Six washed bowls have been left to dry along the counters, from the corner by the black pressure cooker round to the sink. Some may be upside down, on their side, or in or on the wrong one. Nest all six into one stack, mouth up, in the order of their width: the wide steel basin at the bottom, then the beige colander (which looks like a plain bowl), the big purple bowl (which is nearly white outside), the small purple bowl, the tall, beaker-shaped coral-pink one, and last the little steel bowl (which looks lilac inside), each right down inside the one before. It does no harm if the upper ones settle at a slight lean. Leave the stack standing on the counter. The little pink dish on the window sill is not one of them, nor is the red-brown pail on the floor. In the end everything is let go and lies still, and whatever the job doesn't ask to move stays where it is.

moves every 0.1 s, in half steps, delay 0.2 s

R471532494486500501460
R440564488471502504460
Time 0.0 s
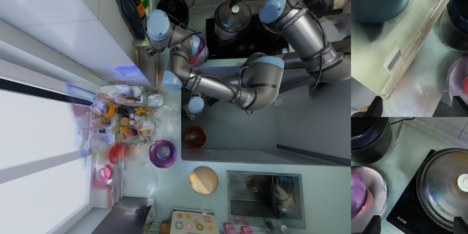C583 R577650433477588541586498551088 L460648365477588542586497551088

R414592482458504507460
R413594480457504506467
R411596479457504506482
R411596479457504506493
R412596478458504507500
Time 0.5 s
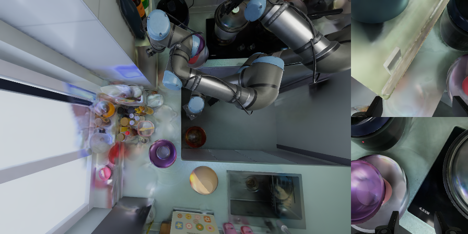C583 R562665430474595519587514548043 L460648365477588542586497551088

R415596477459504506500
R433584481468502505500
R447570485475502503500
R472538493489500501500
R487516497
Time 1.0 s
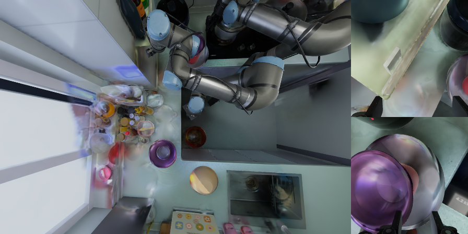C583 R544686425470595491587531539039 L460648365477588542586497551088

hold
hold
hold
R491532495
R480562489499500502500
R479572488
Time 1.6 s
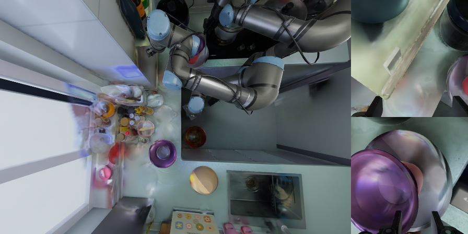C583 R542690424470595487587532538039 L460648365477588542586497551088

R482556490
R488538496500500500486
R490532497500500500486
R494516498500500500461
R497508497498500499474
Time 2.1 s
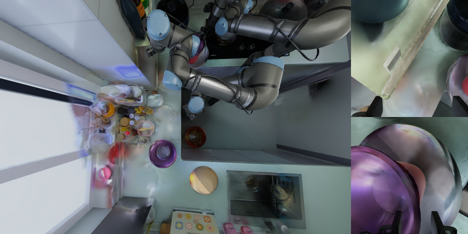C583 R538702422469594487587533538033 L460648365477588542586497551088

R500502500498500499475
R500502500500500500490
R499500502500500500492
R499500502500500500492
R500486500500500500492
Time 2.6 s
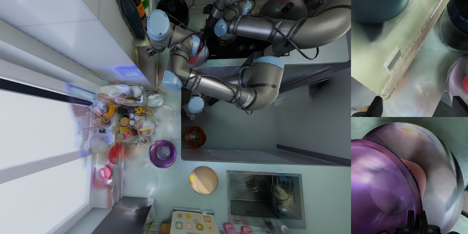C583 R537703422470594487587533537009 L460648365477588542586497551088

R500470500
R500446500
R499432502
R499430502
R499436502
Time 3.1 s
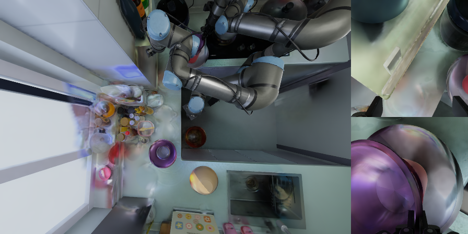C583 R537698422470594487587533537008 L460648365477588542586497551088

R500462500
R500482500
hold
hold
R535486513497482500492 L528502500
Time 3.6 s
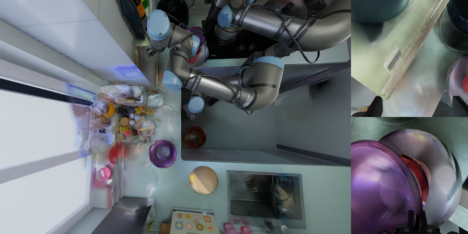C583 R537688422470594487587533537008 L460648365477588542586497551088

R572474525494464498492 L557506500
R608466539490448500492 L574510501
R616470538490444500492 L567514503500498497500
R629472538492440504492 L565540522494494488460
R631472535492440504492 L569564538491490480460
R637472532494440508492 L573592559486486473460
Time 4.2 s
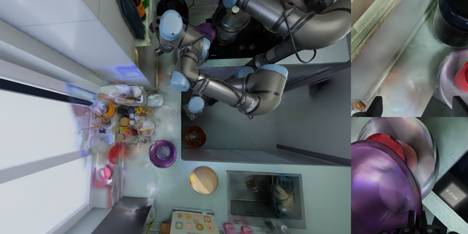C583 R556682428477593473571536561008 L472650366478588542585497552088

R638472527494442508492 L572602567484484472466
R640470519497444510492 L571610574483482470482
R639470513500446510492 L570610573482480472491
R636470508500446513492 L570612573480478474500
R634470503500448513492 L570612573481478476500
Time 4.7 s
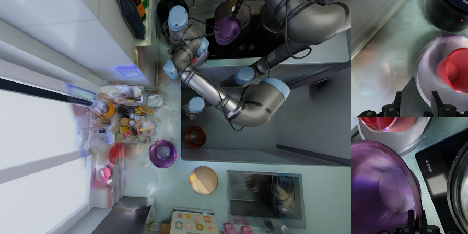C583 R587676434487591460534542584008 L488671379493595530577486562039

R614474503498456512492 L568612571481480479500
R595480500500464510492 L568610571481480479500
R551490500501480506492 L553594556484484485500
R521496499500492503492 L540578543489488488500
L519542521495494496500
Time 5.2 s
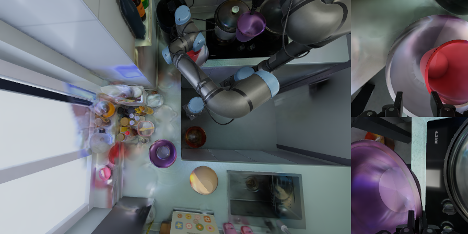C583 R613670435494590457500543590008 L504696395506599515563484576039

L511520509
hold
hold
hold
L500528510
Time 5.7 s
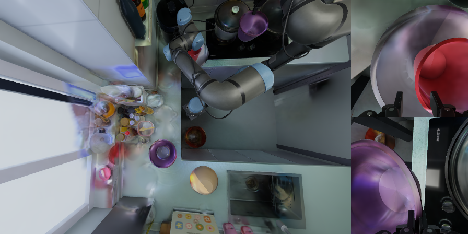C583 R615670435494590457498543590008 L507703399509599512559485579039

L499556520
L500570518
L504562511
L503546505
L503540505
L502528504500500500486
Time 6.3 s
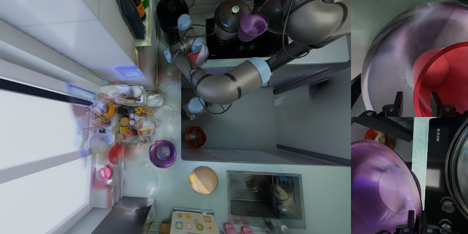C583 R615670435494590457498543590008 L507714402509599512559485579039

L503524503500500500486
L502512501500500500462
L503508500498500499474
L501502498498500499476
L500502500500500500490
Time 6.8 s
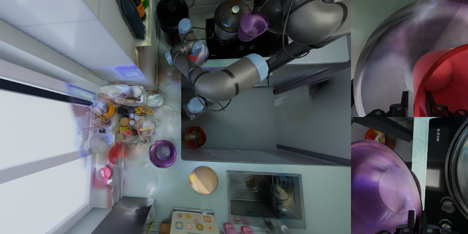C583 R615670435494590457498543590008 L508719403509599513559485579018

L500502500500500500494
L500502500500500500493
L501476498500500500493
L501452498
L499402502
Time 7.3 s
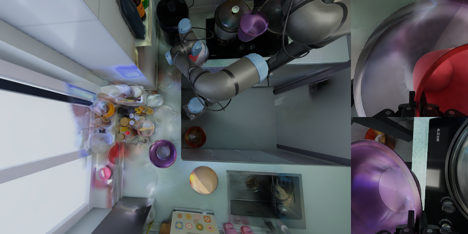C583 R615670435494590457498543590008 L508719403509599512559485579007

L499374502
L499370502
L499390502
L499438502
L499472502
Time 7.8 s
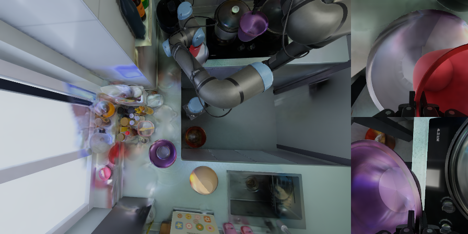C583 R615670435494590457498543590008 L508697403509599512559485579007

hold
hold
L483494458498484496493
L466488415495468491493
L447486372492452488493
L445486362492448488493
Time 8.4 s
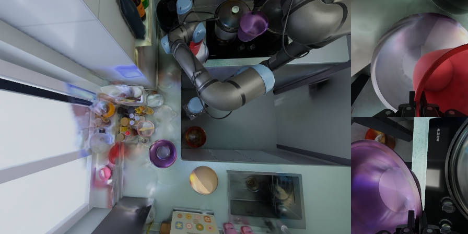C583 R615670435494590457498543590008 L506691399510599512555485582007

L443490355490444490493
L443490355489442488493
L440494355486442489493
L438492354486442489493
L433488358482444488493
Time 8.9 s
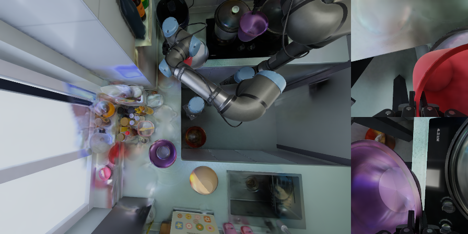C583 R615670435494590457498543590008 L494689367514599509515489598007

L428484361480444486493
L426476362477442487493
L430474361480442489493
L441470357481442495493
L447470353483442499493
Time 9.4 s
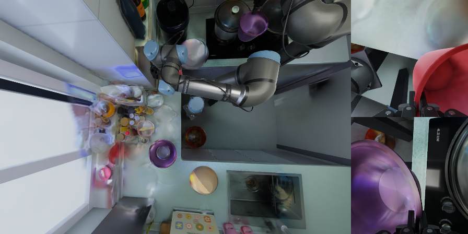C583 R615670435494590457498543590008 L479685335521598502470504595007

L456468351483442505493
L462468350484442507493
L470470347484442510493
L473470346486442511493
L477472345486442511493
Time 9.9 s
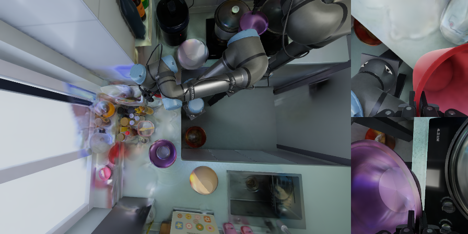C583 R615670435494590457498543590008 L468679302520598499431515571007

L480474344484444513493
L484478342484444513493
L487480342486444514493
L491484340486444514493
L492486342485446516493
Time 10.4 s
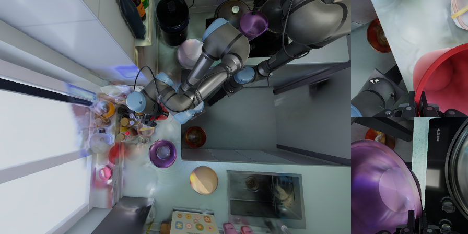C583 R615670435494590457498543590008 L463673267511599494406513532007

L497488340485446516493
L498488341485448516493
L502492339486448517493
L504494340485448519493
L507496340485446519493
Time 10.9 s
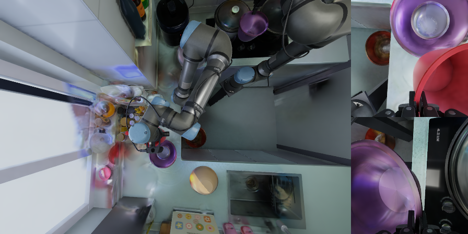C583 R615670435494590457498543590008 L462670231504599486401502489007

L508498341485446519493
L512504340485448519493
L514506341486448520493
L517518343489448520493
L519526347491446521493
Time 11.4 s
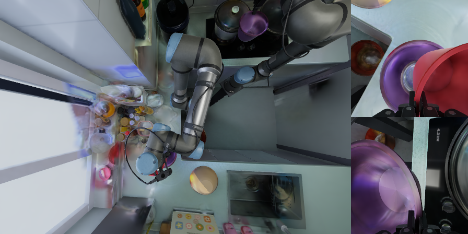C583 R615670435494590457498543590008 L464670195498597474414485451007

L521550370496450517493
L520562390501454514493
L519598417512456510493
L518620427518456510493
L519642446524458509493
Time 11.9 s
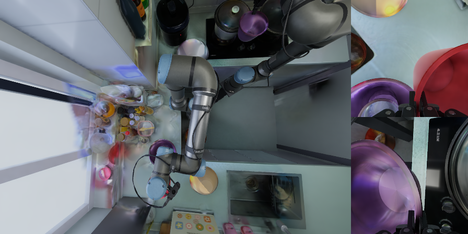C583 R615670435494590457498543590008 L468680166496595469442473423007

L518644456525462510493
L514626473521470506493
L510606482516478505493
L504576493506490502493
L504560495
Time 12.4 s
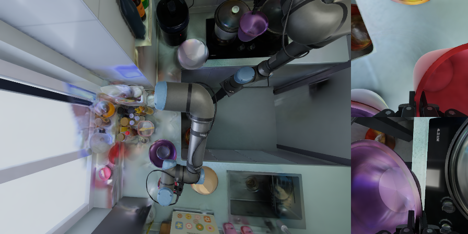C583 R615670435494590457498543590008 L472709155497599484469484406007

L501540498
L500532500
L500516500503500500514
L500508500503500500512
L500500500500500500512
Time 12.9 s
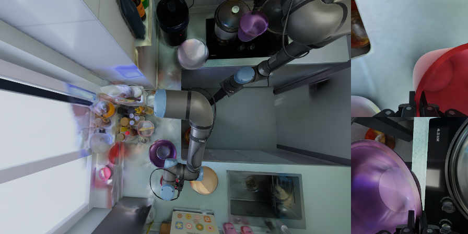C583 R615670435494590457498543590008 L472720154497599486472486405007

hold
hold
hold
hold
L502474501
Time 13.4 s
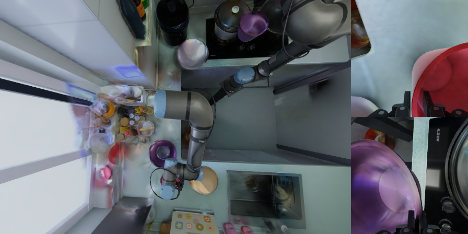C583 R615670435494590457498543590008 L472720154497599486472486405019

L503448505
L500428513
L497428516503500500500
L476438532506500499514
L459448547507500498514
L434468575510500498513
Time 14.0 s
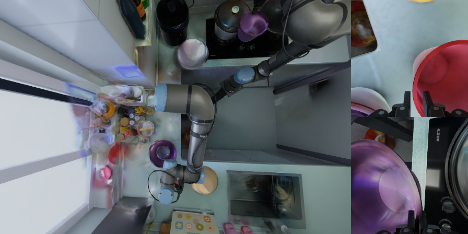C583 R615670435494590457498543590008 L472709157497599487472487405019

L424478587513500497500
L416498594514500496500
L418508591514500496500
L442522568510500498500
L462526546507500498500
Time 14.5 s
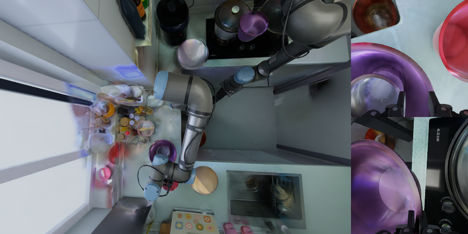C583 R615670435494590457498543590008 L457703174499600496472496404033

L486520520
L492508509
L500504503
hold
hold
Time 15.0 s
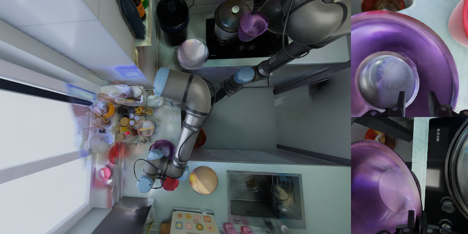C583 R615670435494590457498543590008 L450707182500600500471500404033

L501538498
L500572497
L501584498
L501566498
L503544500504500498492
L501534498511500496492
L502518501518500494484
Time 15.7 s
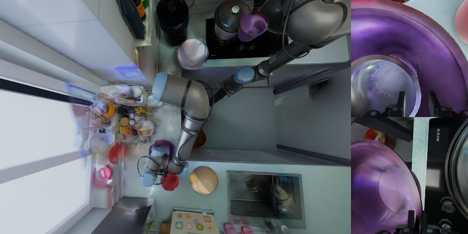C583 R615670435494590457498543590008 L450719181500600500472500404033

L500508500523500493491
L500500500518500494476
L500500497513500497483
L501502498504500498484
L500502500503500500490
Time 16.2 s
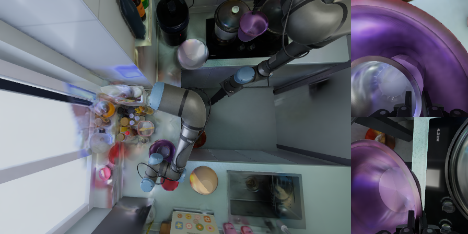C583 R615670435494590457498543590008 L450723182505599513472514405014

L500502500500500500490
L500502500500500500490
L500484500
L500466500
L500432500
L500412497
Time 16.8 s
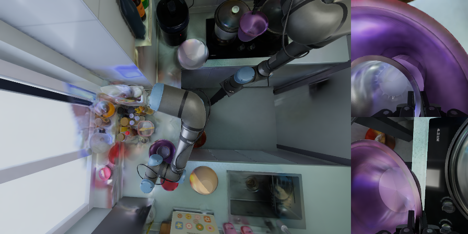C583 R615670435494590457498543590008 L450722182505599515472516405011

L500394497
L500390500
L500402500
L500416500
L500454500
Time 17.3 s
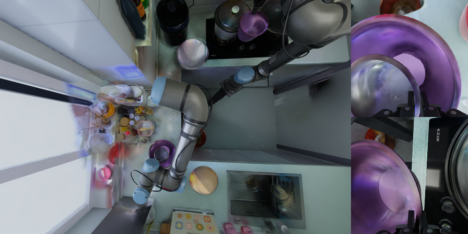C583 R615670435494590457498543590008 L450701181505599515472516405010

L500478500
hold
hold
L511484465496496502491
L521470430492492501491
L533462393487488503491
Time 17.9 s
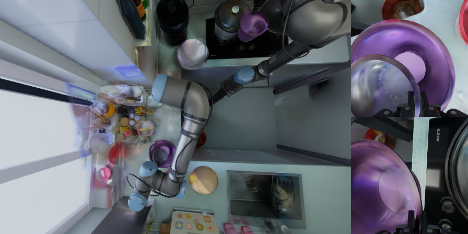C583 R615670435494590457498543590008 L450693181505599515472515405010

L535468387486488501491
L537476378485486503491
L537484375485486503491
L538496374483486505491
L538502374482486503491
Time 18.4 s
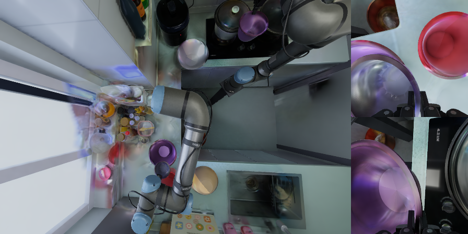C583 R615670435494590457498543590008 L457686158502600505480505402010

L535510384482488503491
L533514390485488503491
L525522422489492501491
L515526447493494502491
L506520479
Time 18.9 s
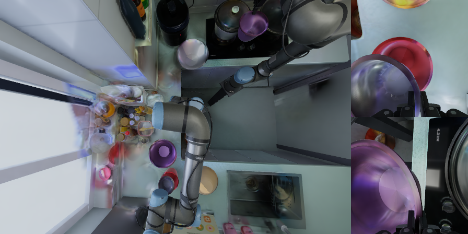C583 R615670435494590457498543590008 L465687132500600491490491401010

L505512491
L500504500
hold
hold
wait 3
L500542500498500499491
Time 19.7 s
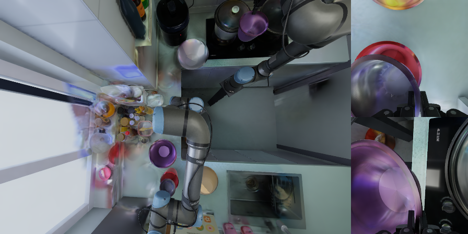C583 R615670435494590457498543590008 L466690127499599489492489401010

L500586500497500500491
L500618500
L497616500
L500602500
L500590500
L500564500
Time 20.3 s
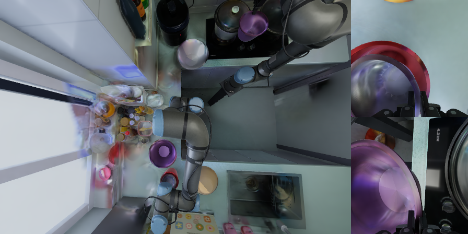C583 R615670435494590457498543590008 L466710127499599488492488401010

L500550500
L500532500
L500528500
L500514503498500499514
L501508506498500499509
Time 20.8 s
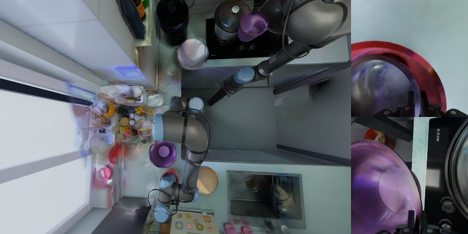C583 R615670435494590457498543590008 L466723127499599488492488401010

L501500506500500500509
L499496502
L498494499
L501494496
L501494498
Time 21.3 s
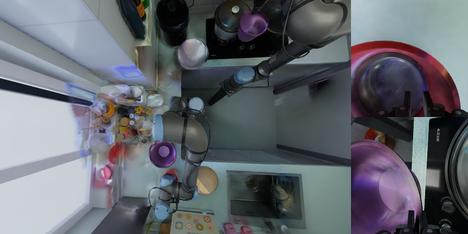C583 R615670435494590457498543590008 L466725128499599488492488401019

hold
hold
hold
hold
L500472503
